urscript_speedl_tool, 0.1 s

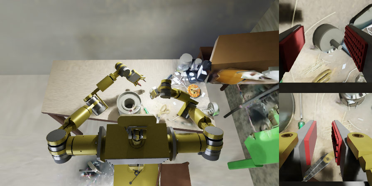R 142 1176 588, -11 97 20, 88 0 47, 18. L 51 1225 750, 51 85 14, 74 -51 45, 48. Camera 1372, 2 88 47, 100 -2 0

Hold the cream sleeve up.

speedl(in_tool([0.030, -0.028, 0.073, 0.08, -0.14, 0.00]), a=5) # right
rq_move(194) # right
speedl(in_tool([0.000, 0.000, 0.000, 0.00, 0.00, 0.00]), a=5) # left
rq_move(102) # left
